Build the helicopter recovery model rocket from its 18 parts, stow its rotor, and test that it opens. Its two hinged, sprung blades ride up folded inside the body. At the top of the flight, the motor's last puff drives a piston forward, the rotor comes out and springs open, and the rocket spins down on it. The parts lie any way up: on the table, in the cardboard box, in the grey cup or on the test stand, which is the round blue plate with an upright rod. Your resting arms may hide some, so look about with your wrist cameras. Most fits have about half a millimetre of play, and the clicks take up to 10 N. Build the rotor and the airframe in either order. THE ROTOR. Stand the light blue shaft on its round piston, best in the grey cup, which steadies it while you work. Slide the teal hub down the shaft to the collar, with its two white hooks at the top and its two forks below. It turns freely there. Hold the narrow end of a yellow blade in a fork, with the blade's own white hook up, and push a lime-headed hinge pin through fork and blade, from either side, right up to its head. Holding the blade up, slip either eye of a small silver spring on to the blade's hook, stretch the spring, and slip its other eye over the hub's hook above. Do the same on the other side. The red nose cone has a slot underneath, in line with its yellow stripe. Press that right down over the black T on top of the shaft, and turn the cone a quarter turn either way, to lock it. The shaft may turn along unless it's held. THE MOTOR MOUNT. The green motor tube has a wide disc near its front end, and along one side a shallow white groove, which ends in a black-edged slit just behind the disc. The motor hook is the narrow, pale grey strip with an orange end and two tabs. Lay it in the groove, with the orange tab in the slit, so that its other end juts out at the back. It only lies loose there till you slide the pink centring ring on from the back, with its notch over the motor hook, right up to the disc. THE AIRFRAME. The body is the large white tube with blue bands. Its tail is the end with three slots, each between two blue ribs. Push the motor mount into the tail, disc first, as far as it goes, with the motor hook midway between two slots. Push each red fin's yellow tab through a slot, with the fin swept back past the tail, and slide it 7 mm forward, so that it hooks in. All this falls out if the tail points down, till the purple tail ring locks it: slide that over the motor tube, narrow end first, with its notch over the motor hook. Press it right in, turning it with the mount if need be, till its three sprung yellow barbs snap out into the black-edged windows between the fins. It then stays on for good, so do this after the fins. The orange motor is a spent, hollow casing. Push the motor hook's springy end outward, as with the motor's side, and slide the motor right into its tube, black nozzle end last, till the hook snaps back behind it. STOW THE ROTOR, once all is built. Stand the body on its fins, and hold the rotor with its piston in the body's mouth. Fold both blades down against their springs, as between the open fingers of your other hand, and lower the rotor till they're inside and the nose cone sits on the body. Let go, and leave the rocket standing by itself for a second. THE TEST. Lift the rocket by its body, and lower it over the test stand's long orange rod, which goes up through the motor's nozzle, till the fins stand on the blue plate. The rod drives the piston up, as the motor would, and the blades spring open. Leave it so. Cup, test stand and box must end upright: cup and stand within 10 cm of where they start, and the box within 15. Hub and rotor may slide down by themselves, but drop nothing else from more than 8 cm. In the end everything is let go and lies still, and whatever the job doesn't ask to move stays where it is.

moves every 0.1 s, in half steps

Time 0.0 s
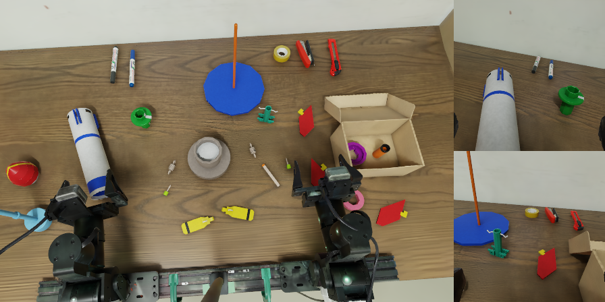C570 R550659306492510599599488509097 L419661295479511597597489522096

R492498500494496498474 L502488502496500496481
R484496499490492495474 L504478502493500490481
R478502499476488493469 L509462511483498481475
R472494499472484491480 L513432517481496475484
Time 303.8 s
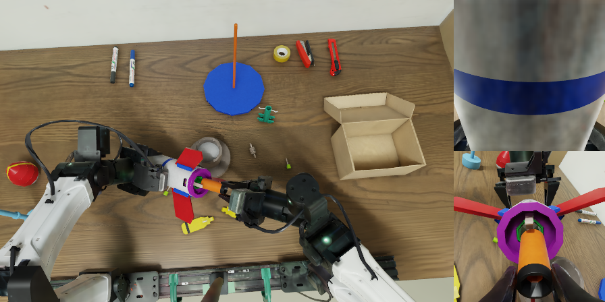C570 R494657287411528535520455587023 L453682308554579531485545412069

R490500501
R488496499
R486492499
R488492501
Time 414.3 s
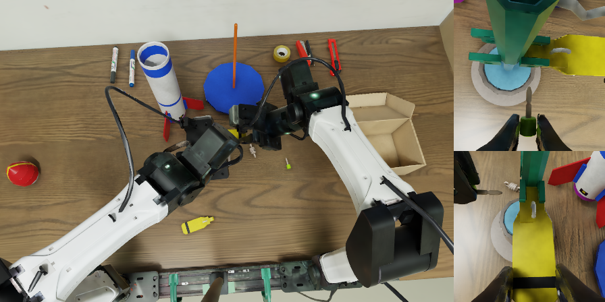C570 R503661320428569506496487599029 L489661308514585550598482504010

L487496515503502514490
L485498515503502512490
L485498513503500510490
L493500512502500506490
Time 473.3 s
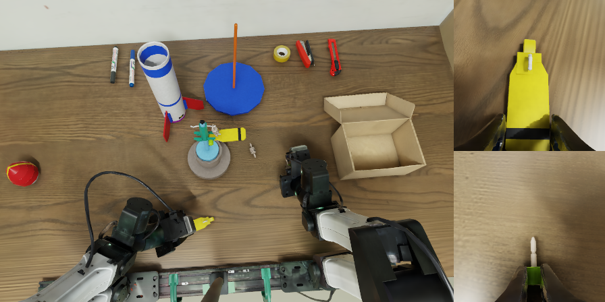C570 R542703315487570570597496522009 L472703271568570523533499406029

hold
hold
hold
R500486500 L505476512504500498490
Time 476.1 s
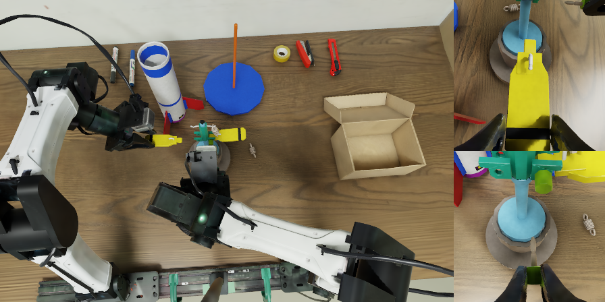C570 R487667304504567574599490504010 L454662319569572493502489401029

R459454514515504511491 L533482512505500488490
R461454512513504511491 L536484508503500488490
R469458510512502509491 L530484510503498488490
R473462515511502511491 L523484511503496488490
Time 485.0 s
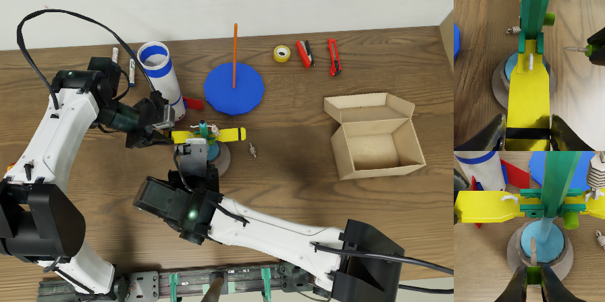C570 R481661307501562579600496502010 L465661320571570495501492400029

hold
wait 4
R504498506502506500491
R509496513504512500491
R509496516504512500491
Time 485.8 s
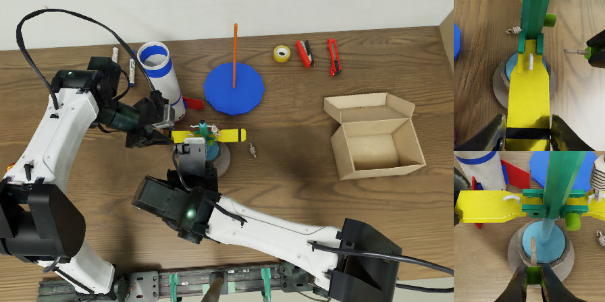C570 R480661308502562579600496501010 L465660321571570495501492400029

R511494521504514500491
R511494523504512500491
R509494518504510500491
R505498514500504500491
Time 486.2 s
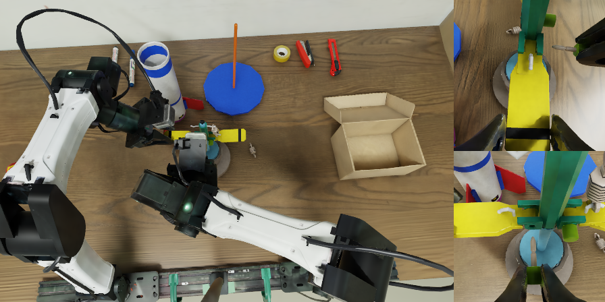C570 R481661310505562579600496497010 L465660321571570495501492400029

R497500512498500500491
R497502510
R498502506
hold
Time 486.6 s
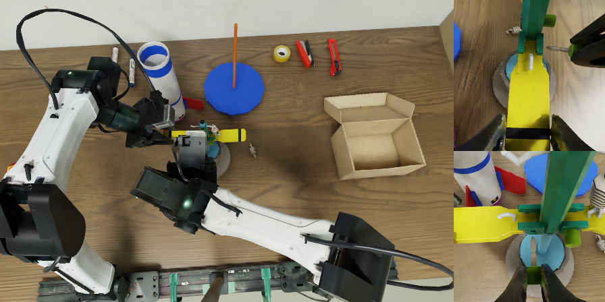C570 R480661311505562578600496497010 L465660321571570495501492400029

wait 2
R502498504502502500491
R504496506504502498491
R502498508502502500491
R501500510500500500491
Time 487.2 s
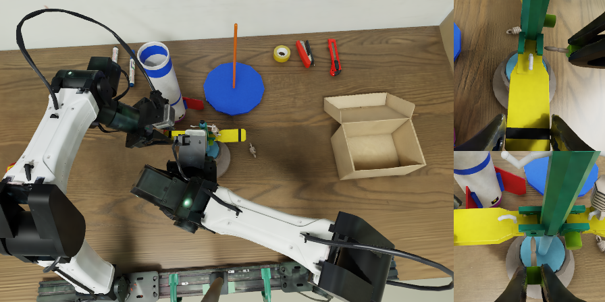C570 R480661312505562578600496497010 L465660321571570495501492400029

R501500512
R501500512
R499500510
R500500508
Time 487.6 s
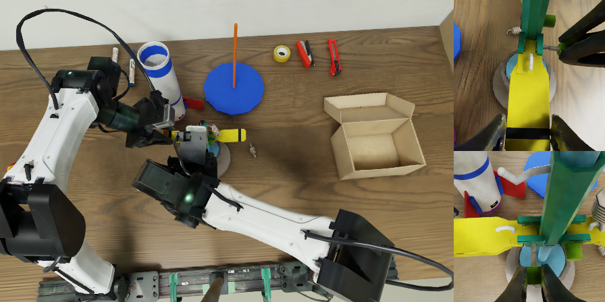C570 R481661314505562578600496497010 L465660321571570495501492400029

R500500504
hold
hold
hold
R500500502500500500508 L500500500500500500508
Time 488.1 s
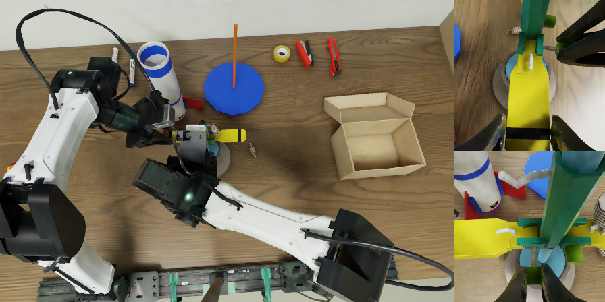C570 R481661314505562578600496497010 L465660321571570495501492400029

R500500504
R503496514502502498500 L500502496
R507494520506506496500 L502502492498502502500
R511492527506506496500 L503504488496504502500
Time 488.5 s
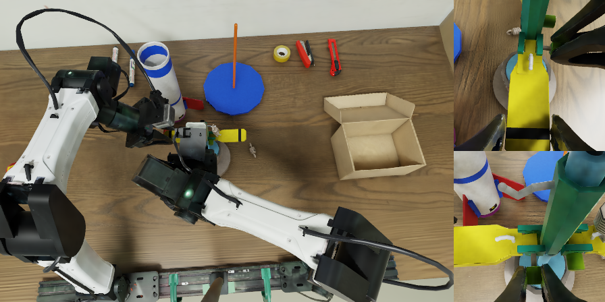C570 R481661316505562578600495497010 L465660321571570495501492400029

R513490529508508496500 L503504486496504502500
R514488531508508496500 L505506482496506502500
R518486533510510495500 L505508478494506502500
R518486533510510495500 L507508476494506502500
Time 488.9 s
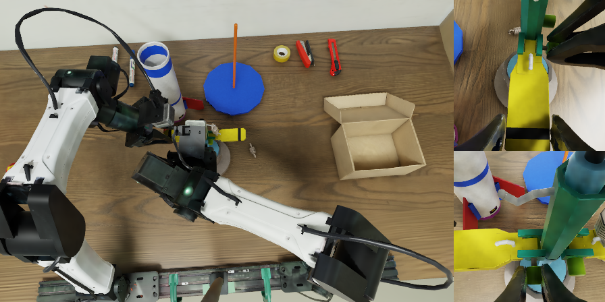C570 R480661317506562579600495497010 L465660321571571496501493400029

R520484533512512497500 L507508476492506502500
R519486529510510497500 L507508478494506502500
R517490525508510496500 L505508482496506502500
R513492523506508498500 L505506486496504500500
R509494518506506498500 L503506490498502500500
R509496516506506498500 L502504492
R507498514504504498500 L502504494
R503502510502502500500 L500504498500500500500
R502502508 L500502500
R502502508
R504502508 L500502498
R504502508
R504502508
R504502508
R504502508
R504502508
R504502508
R504502508
R504502508
R504502508
R504502508
R504502508
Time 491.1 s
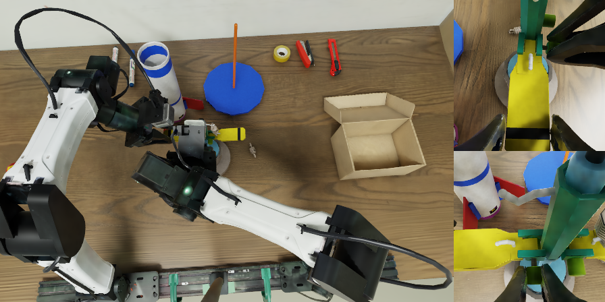C570 R480661317506562579600494498010 L465660321571571496501493400029

R504502508502502500514
R504502508502502500509
R506504504
R504504500
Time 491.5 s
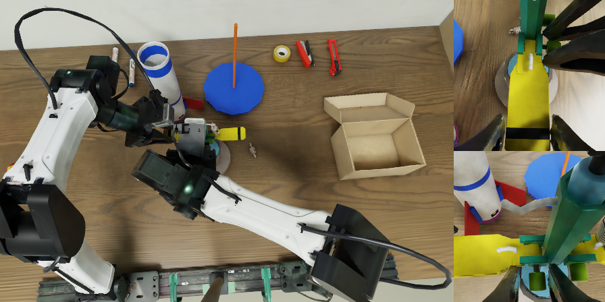C570 R480660318505561579600495497020 L465660321571571496501493400029

R504504500
R504504500
R504504500
R505504490
R503502482
R503500476
R503500472500500498500
R500498470
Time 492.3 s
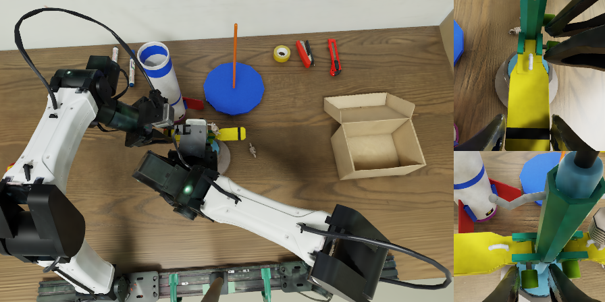C570 R481661317507561579600493496020 L465660321571570496501493400029

R496496468
R496498468
R496500468498498502500
R497500472
